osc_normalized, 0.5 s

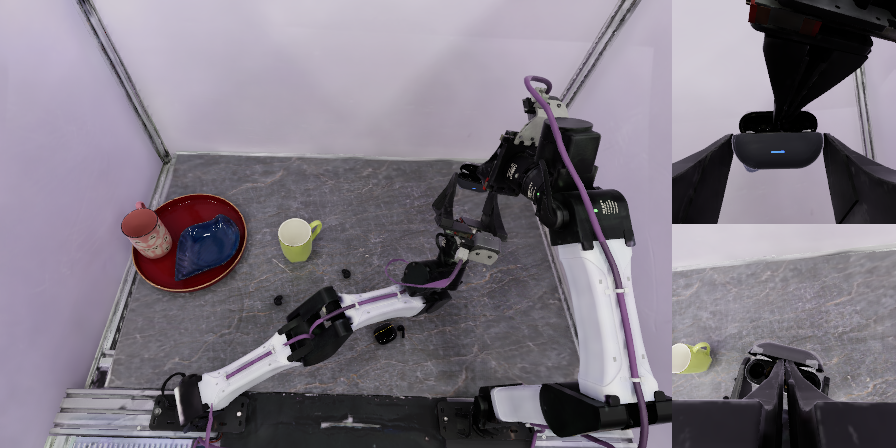R 371 -242 403, 87 15 -46, 5 -97 -23, 0. L 358 -232 369, 60 -22 77, -20 -97 -12, 68. Camera -101 24 939, 54 0 -84, 2 -100 1

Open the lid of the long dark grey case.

[-0.160, -0.022, 0.102, 0.004, 0.009, -0.024, 0.04, -0.005, 0.000, 0.003, 0.000, 0.000, 0.000, -0.08]
